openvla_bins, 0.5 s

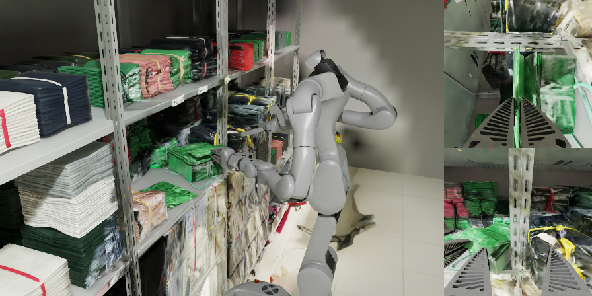R 135 -90 2120, -86 20 47, 39 -32 86, 119. L -44 23 2029, -57 -20 80, 5 96 27, 10. Camera 870, 0 -94 -34

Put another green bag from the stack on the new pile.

128 128 128 128 128 128 252 126 115 127 128 128 128 0
